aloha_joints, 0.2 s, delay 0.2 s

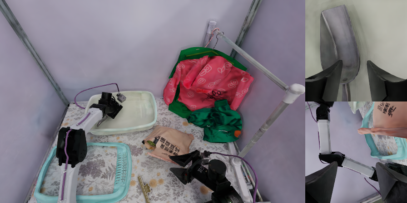R joints 12 21 21 -22 -28 94, 180 -149 208, 69 64 -33, -40 -4 -92, 65. L joints -11 139 116 -26 5 31, 599 190 65, 64 -20 -74, -59 -74 -32, 42. Camera -54 -48 873, 67 -3 -74, -5 -100 -1
[-0.200, 2.421, 2.028, -0.453, 0.080, 0.542, 0.48, 0.216, 0.367, 0.368, -0.392, -0.494, 1.637, 0.75]

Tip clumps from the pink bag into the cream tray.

[-0.199, 2.396, 2.008, -0.516, 0.089, 0.541, 0.50, 0.225, 0.338, 0.290, -0.450, -0.436, 1.832, 0.76]
